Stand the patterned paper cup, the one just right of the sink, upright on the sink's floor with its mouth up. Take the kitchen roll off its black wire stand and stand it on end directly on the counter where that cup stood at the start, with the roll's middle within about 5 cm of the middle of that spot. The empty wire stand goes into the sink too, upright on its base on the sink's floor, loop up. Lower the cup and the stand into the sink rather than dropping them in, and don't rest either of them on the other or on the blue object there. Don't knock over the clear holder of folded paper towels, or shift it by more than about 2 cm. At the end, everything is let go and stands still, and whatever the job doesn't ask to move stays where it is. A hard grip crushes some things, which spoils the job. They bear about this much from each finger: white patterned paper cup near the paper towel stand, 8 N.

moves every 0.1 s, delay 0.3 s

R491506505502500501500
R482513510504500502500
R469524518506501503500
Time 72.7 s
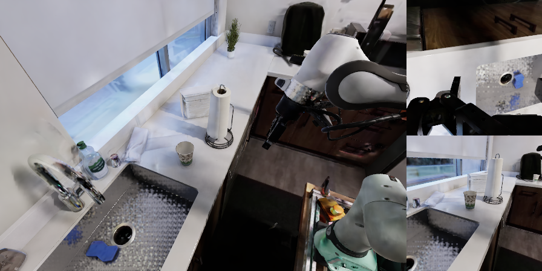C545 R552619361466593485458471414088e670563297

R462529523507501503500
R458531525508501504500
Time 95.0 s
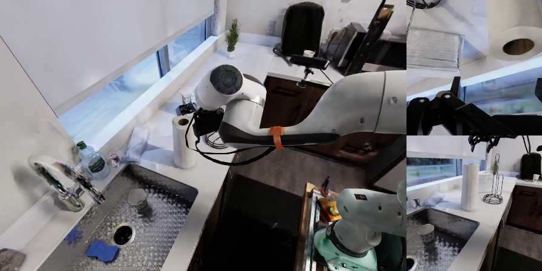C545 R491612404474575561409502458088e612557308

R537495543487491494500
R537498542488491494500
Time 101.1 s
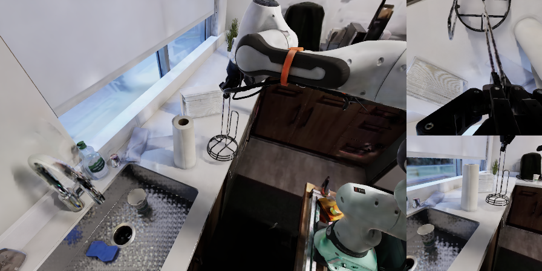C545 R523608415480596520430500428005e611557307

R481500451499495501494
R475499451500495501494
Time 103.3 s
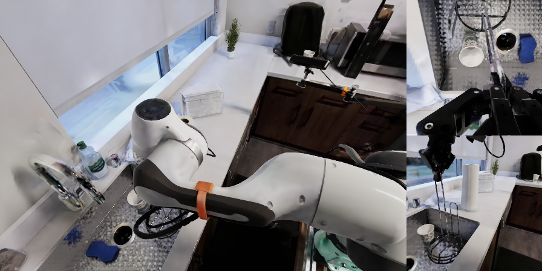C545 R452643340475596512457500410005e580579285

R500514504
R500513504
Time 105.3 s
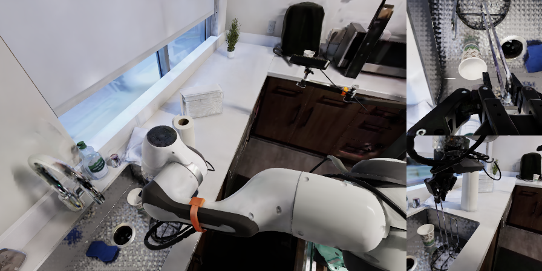C545 R452660341474596512457500410030e578581283

R515468493500500499516
R520463490501500499507
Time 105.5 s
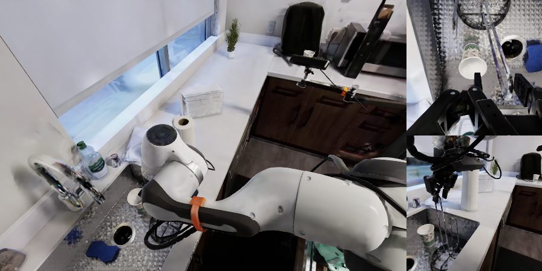C545 R452657341473596512457500410049e579580283

R524457488
R524462488
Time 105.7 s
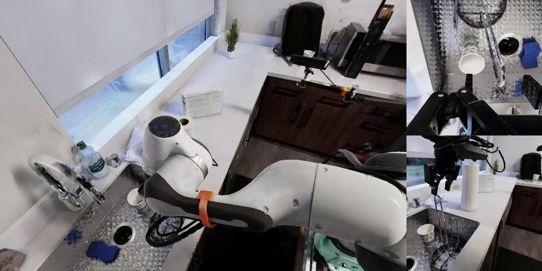C545 R455650339473595512458499409066e583577284

R520471492
R509489498
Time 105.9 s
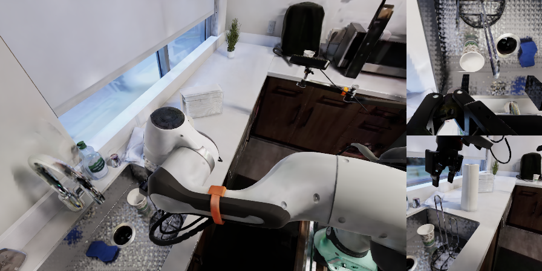C545 R458641337473595513458500409069e588573284

R503499498
R500503501
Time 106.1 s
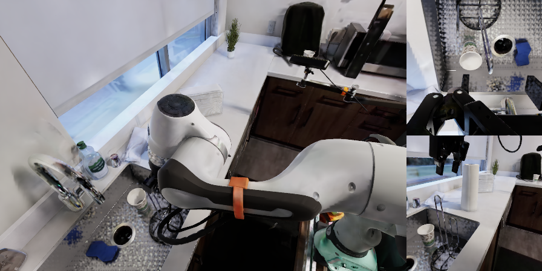C545 R463633335473595512458500409069e594568285

hold
hold
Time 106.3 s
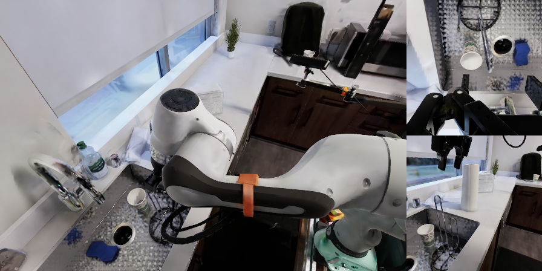C545 R465631335473596512458500409069e596567285

hold
hold
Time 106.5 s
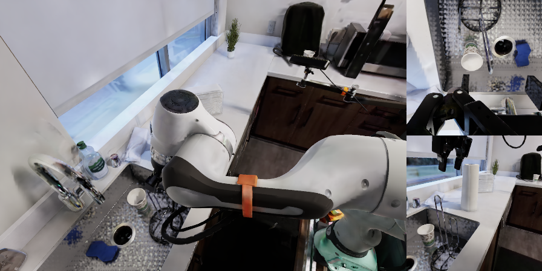C545 R465631335473596512458500409069e596567285

hold
hold
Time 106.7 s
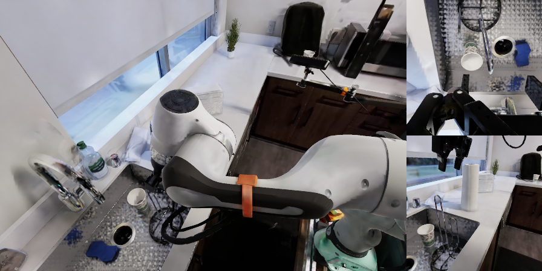C545 R465631335473596513458500409069e595567285

hold
hold
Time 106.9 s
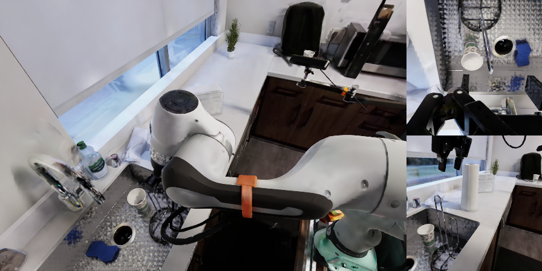C545 R465631335473596513458500409069e595567285

hold
hold
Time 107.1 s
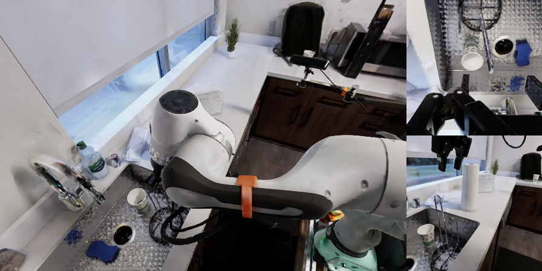C545 R465631335473596513458500409069e595567285

hold
hold
